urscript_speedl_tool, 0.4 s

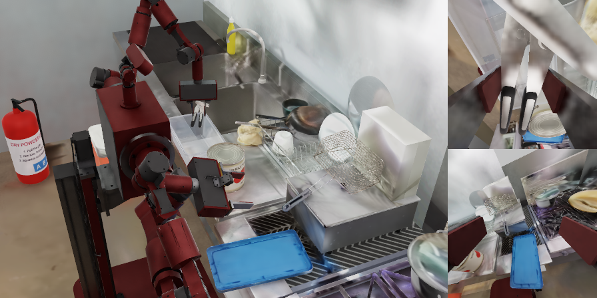R 52 854 1050, 87 37 33, 22 32 -92, 92. L -109 1082 1862, 0 100 -3, 100 0 8, 45. Camera 1291, 0 56 83, 100 0 0

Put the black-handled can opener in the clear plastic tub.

speedl(in_tool([0.000, 0.000, 0.000, 0.00, 0.00, 0.00]), a=5) # right
rq_move(1) # right
speedl(in_tool([0.039, -0.025, 0.028, 0.00, 0.00, 0.00]), a=5) # left
rq_move(255) # left
